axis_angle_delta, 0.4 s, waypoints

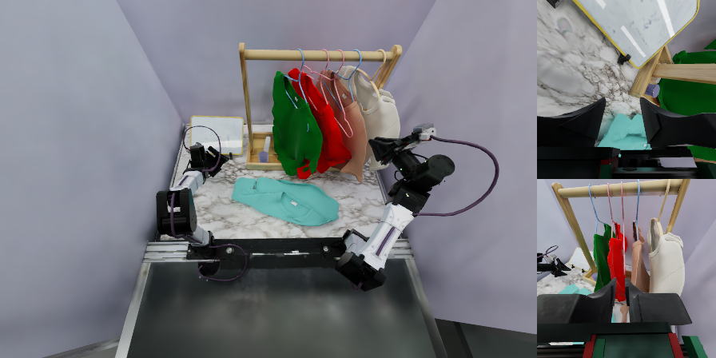R 269 -322 435, 91 40 10, 40 -92 -2, 20. L 411 269 103, 76 -19 -62, 39 -64 67, 70. Camera -165 44 952, 49 -1 -87, -2 -100 0

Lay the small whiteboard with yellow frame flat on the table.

right position: 0.0 0.0 0.0; gripper: 2.0
left position: 6.9 3.9 -2.3; rotation: -0.72 -0.16 0.67 39.1; gripper: 7.0
